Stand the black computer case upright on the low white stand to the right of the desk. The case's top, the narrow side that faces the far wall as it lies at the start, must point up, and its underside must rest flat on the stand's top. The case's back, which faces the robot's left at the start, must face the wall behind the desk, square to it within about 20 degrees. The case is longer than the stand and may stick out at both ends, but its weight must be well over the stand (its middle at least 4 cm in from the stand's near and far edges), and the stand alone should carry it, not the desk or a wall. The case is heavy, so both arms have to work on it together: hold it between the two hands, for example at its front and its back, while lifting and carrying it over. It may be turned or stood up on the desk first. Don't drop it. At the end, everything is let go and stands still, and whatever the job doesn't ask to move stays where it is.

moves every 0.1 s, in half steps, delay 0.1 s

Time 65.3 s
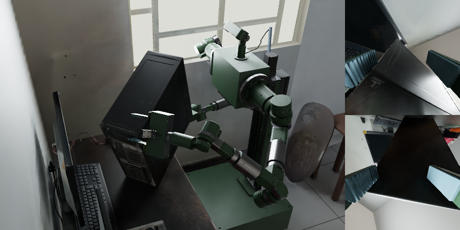C534 R494772635447470420582506443087e601804739 L458701516416511553514410542085e588740472

R499478491496500505500 L492506482505500498500
R501478492496500505500 L491506484
R500480494496500505500 L492504487503500499500
R500480494498500506500 L495500490503500499500
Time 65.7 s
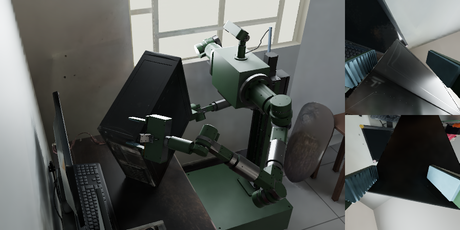C534 R493769634448467421582507443087e600804736 L457702512416511553512409539085e587741473

R500480494499500508500e489506496 L495498492503500499500
R502480494499500508500 L498494495
R503480497501502509500 L500490500
R503480499502502507500 L499484502
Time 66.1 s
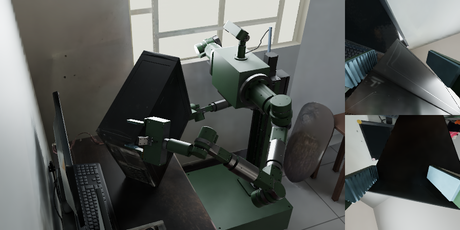C534 R492766633449465422582508443087e599805735 L456703510416512553511408539086e586741473

R504478499502502507500 L501482504
R506478502 L498480510
R506478506 L499478515504502499500
R507480511 L498482518
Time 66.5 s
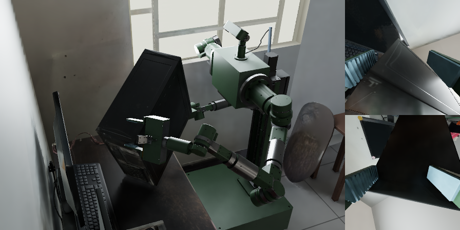C534 R492764634448465422581511442087e599806735 L455702510416514552510409540088e585739473

R509482512 L498484518
R509484512501502503500 L497484520
R508486513 L498484523502502501500
R507490509 L500486517
